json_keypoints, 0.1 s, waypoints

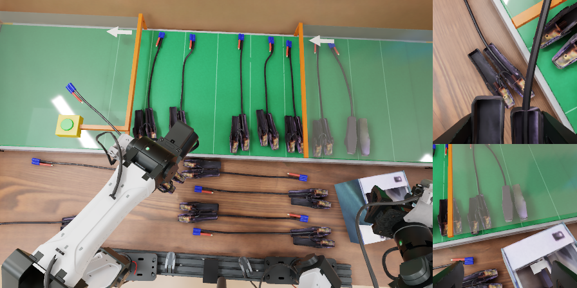R 193 -370 281, 75 -16 -64, -21 -98 0, 67. L 262 172 149, 17 37 -91, 88 -48 -3, 50. Camera 145 3 858, 25 -1 -97, 3 -100 2
{"right": {"points": [103.0, -350.7, 358.0, 202.0, -328.0, 280.8, 183.7, -412.6, 281.0]}, "left": {"points": [241.4, 127.6, 259.0, 292.3, 155.3, 148.3, 231.4, 188.9, 150.6]}}

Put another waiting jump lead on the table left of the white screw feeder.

{"right": {"points": [103.7, -350.2, 357.6, 202.5, -328.4, 280.0, 184.1, -412.3, 280.6]}, "left": {"points": [216.8, 164.4, 264.7, 256.5, 202.8, 154.8, 204.9, 217.5, 154.5]}}
